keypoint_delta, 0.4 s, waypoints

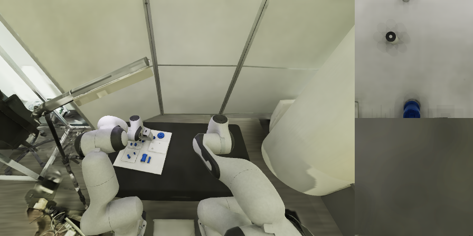R 196 809 458, 0 100 1, 100 0 5, 78. L -299 1077 690, 1 100 -1, 98 -2 -19, 28. Camera 1116, 0 75 66, 100 0 0

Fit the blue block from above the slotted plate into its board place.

R500500500496500500505500500 L501518504501501502492499504
